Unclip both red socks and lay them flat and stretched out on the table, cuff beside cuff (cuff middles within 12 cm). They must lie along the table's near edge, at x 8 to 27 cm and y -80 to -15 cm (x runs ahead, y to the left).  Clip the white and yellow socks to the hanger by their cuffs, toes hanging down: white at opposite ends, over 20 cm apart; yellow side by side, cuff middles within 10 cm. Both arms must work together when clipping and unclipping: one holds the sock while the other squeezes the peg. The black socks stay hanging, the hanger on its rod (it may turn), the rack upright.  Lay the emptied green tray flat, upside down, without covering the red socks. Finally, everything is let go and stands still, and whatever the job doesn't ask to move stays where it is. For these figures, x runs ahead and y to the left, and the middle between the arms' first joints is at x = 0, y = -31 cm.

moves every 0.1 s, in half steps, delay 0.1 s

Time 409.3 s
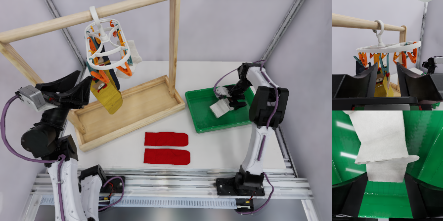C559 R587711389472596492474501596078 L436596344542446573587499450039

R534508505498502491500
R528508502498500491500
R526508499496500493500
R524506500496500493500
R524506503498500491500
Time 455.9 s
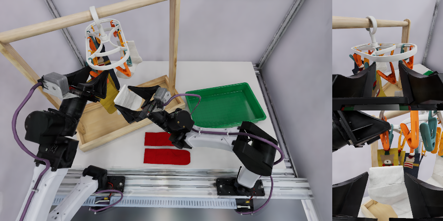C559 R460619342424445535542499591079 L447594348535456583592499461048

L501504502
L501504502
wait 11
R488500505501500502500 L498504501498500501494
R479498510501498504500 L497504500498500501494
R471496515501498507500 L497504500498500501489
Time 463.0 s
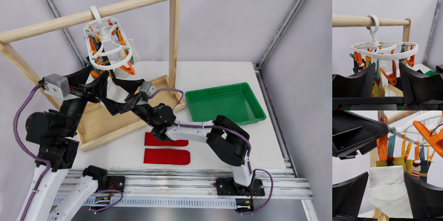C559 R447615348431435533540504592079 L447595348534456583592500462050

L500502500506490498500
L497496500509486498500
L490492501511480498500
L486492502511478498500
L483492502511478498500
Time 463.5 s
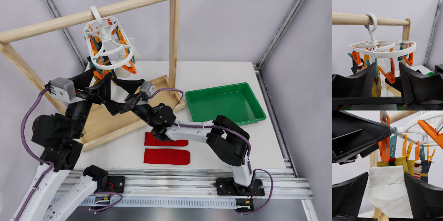C559 R447615348431435533540504592079 L449597348532454583593499464050

L482490500511478498500
L483490499514478498500
L485490497514478498500
L486490499514478498500
L484488500513478497500
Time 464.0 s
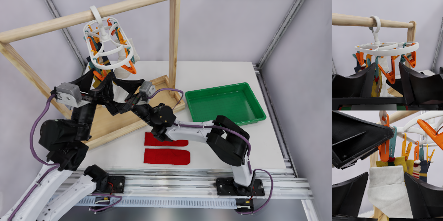C559 R447615348431435533540504592079 L448597348523448583596500474050

L486488502510482499500
L490492504506488500500
L493494504503492503500
L497498503
hold
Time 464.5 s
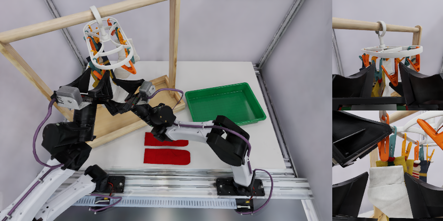C559 R447615348431435533540504592079 L446595348515444582598499481050

hold
L503502503
hold
hold
hold
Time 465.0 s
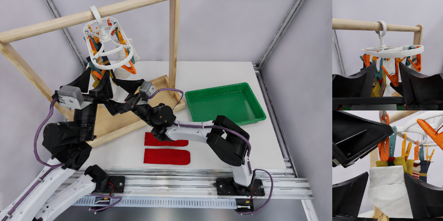C559 R447615348431435533540504592079 L446596348515445582598500482050

hold
L504500499500500500494
L507500499500500500494
L507500499500500500489
L506498498500500497491
L503496497500498497489
L502492496502498496491
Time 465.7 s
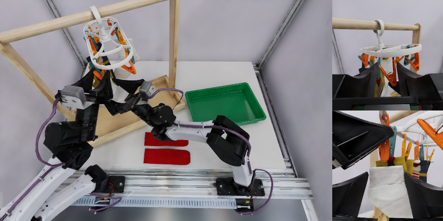C559 R447615348431435533540504592079 L448596348517445582598501481038

L502492499502498499489
L500490497502498499489
L500488497502498499489
L502486496502498496489
L499484496502498496489
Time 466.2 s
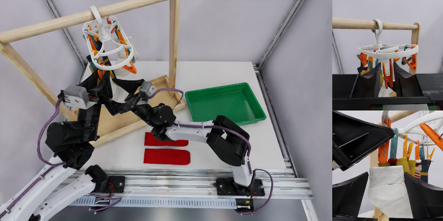C559 R447615348431435533540504592079 L450597348517446582598502481021

L495482494503498495489
L492480494503498495491
L491478492503498495492
L491478492503498495495
L491478492505498496495
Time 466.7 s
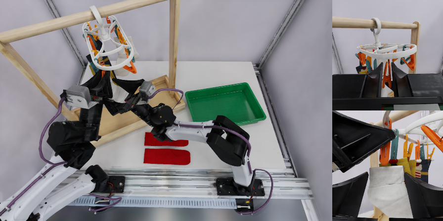C559 R447615348431435533540504592079 L450597348517447583598502481015

L491480492505498496504
L492482494505498496500
L493488495
L496492498
L497496500
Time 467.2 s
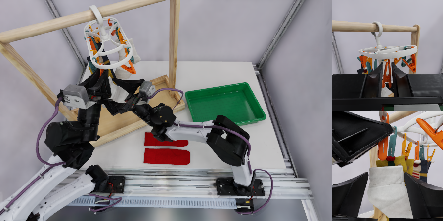C559 R447615348431435533540504592079 L450595348516445582598501481015

hold
hold
hold
hold
hold
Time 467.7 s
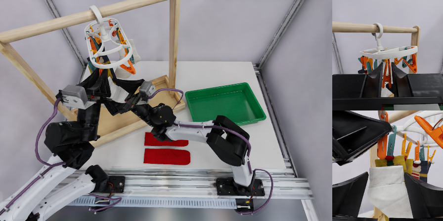C559 R447615348431435533540504592079 L450594347516444581598500481015

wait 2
L501502502500506500500
R502500496499498498500 L500502500500510500500
R502498496 L498502501500514500500
R503498495 L502502499498518501500
R503496492 L509504498498520501500
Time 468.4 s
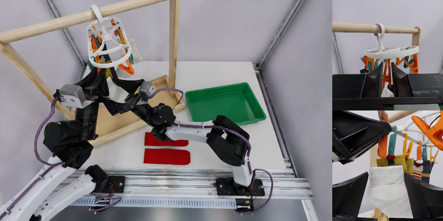C559 R447616348431435533540504592079 L448594348516444581598500481015

R505494490 L515504495497524503500
R506492489 L516508497497524503500
R508490491499498498500 L514508498497524503500
R510488494 L514508498497524503500
R510484494 L516508497496524501500
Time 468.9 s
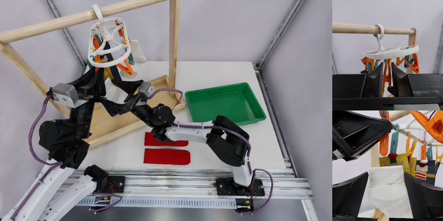C559 R446616348430436533539504592079 L447593348522443579596500473015

R512480495 L515508495496520501500
R513474494 L515508495496516501500
R515472493 L513506494496512501500
R516470491 L509506495497508503500
R518470493 L507506496497506503500
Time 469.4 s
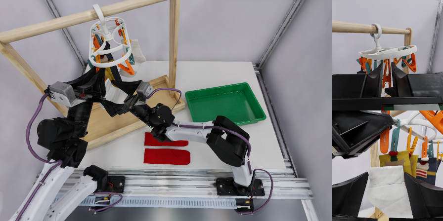C559 R446617348429438533539504592079 L448594348528444578594499465015

R518470493 L506506498
R518472493 L503506497
R515472493 L502504499
R515474493
R510486496
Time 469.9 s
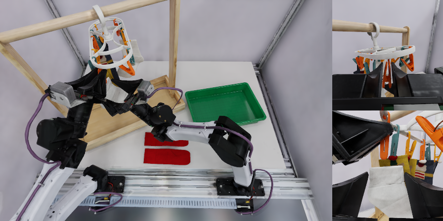C559 R447613347430436533539504592079 L449594348531445578593500463015

hold
R497514503
R495518504
R495516504
R497514503
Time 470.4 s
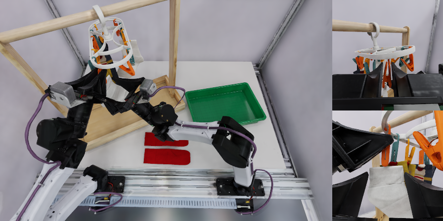C559 R448612347431436532539504592079 L449594348531445578593500463015

R497512503
R497510503
R497508503
R497506503
R496506501
R497506503
R497506503
R497506503
R496504501
R497504500
R498504501
R497504503
R498504501
R498504501
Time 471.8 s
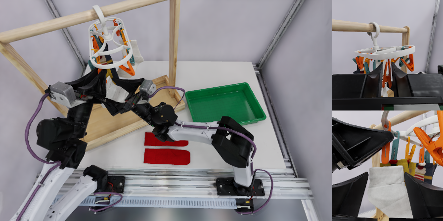C559 R448613347430436532539504592079 L449594348531445578593500463015

hold
hold
hold
L498502501
L496504501
L493506501
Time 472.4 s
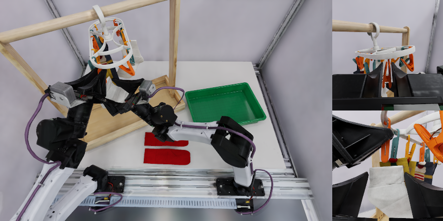C559 R448614347430437533539504592079 L449594348531445578593500463015

L491508502
L491510502
L497514503
L500512503
L503512503
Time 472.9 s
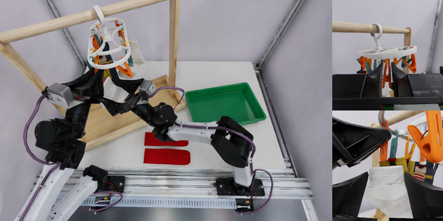C559 R448614347430437533539504592079 L447594348529444578594500465015

L504510502
L504510502
L504510502
L504510502
L506506500
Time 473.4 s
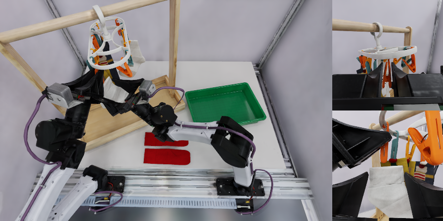C559 R448614347430437533539504592079 L447595348529444578594500465015

L504504499
hold
hold
hold
hold
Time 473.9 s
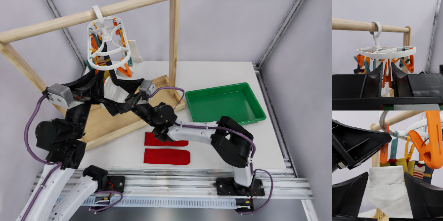C559 R448613347430437532539504592079 L447595348530444578593500464015

hold
hold
hold
hold
hold
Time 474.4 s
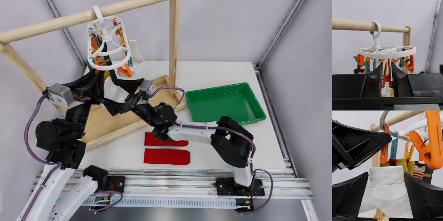C559 R448613347430436532539504592079 L447595348530444578593500464015

hold
L500504503
L500506503
L500508503
L500508500
L499506498
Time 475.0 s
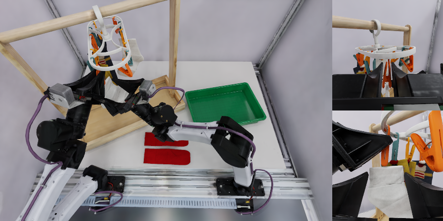C559 R448613347430436532539504592079 L447597348530445578593500464015

L499502496
L497502497
L499502498
hold
L499498498
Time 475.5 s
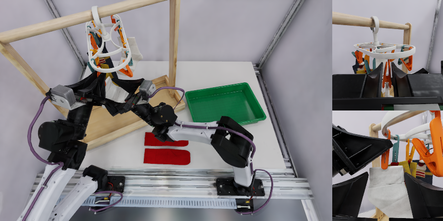C559 R448613347430436532539504592079 L447598348530446578593500464015

L497494497
L497494497
L497494497
L497494497
L497494497
L497494497
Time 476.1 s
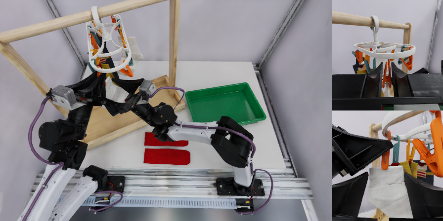C559 R448613347430436532539504592079 L447598348530446578593500464015

L499496498
hold
hold
hold
hold
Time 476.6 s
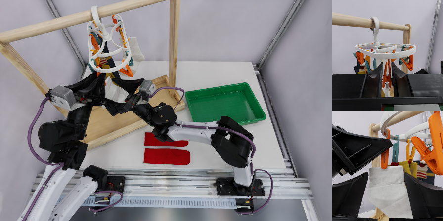C559 R448613347430436532539504592079 L447598348530445578593500464015

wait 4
R499496498
R497494497
R499492496
R499490496
R499488496
R498486494
R498482494 L500498500
R496480493 L499496498
R496478493 L499494498
R496474490 L497490497
R498472491 L497488497
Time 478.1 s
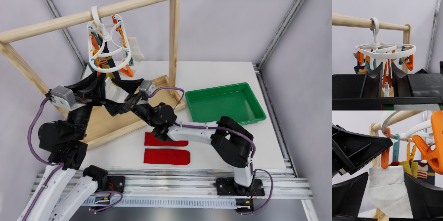C559 R447614346430437532538504592079 L447598348530445578593500464015

R498470491 L496486495
R501470492 L496486495
R501470492 L496486495
R502472493 L496486495
R502472493 L495484494
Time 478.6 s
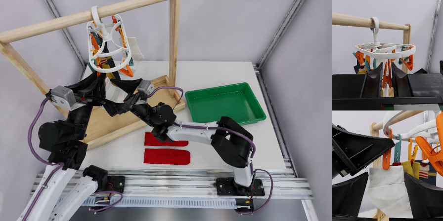C559 R446613346429437532538505592079 L447598348530445578593500464015

R505472493 L496484495
R503472495 L496484495
R503474495 L498486494
R505478496 L496490495
R506484498
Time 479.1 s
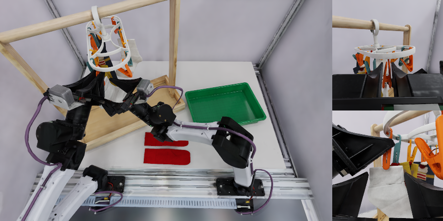C559 R446612345429437532538504593079 L447596347530445578593500464015

R506490500
R504496502
R504498502
R503498500
hold
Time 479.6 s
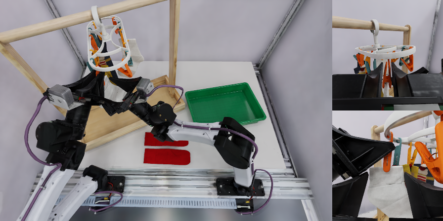C559 R446610345429437532538504592079 L447596347530445578593500464015

hold
hold
hold
hold
hold
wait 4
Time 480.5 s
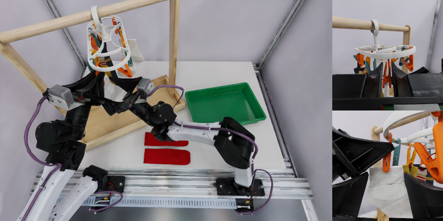C559 R447610345430437532539504592079 L447596347530445578593500464015

hold
L500500500500500500514
L501500502
hold
L503502503500502500491
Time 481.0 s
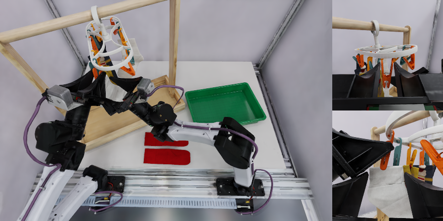C559 R447610345430436532539504592079 L447596347530445578593500464028

L503502503500500500490
L503502503500500500492
R498504501 L500502503
R498504501 L498502504
R498504501 L498502504
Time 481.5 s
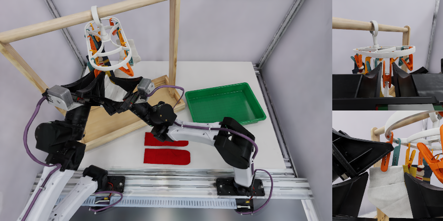C559 R447609345430436532539504592079 L447596347531445577593500463019

R498504501 L500502503
R498504501 L498502504
R498504501 L498502504500500500506
R498504501 L498502504500500500506
R498504501 L497502503498500501510
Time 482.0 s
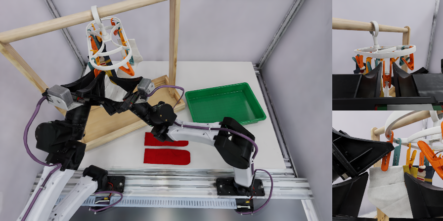C559 R447609345430436532539504592079 L447595347530444577593500463025

R498504501 L497504503497500500506
R498504501 L498504501497500500509
R498504501 L501504502497502500506
R498504501 L501504502497502500507
L501504502
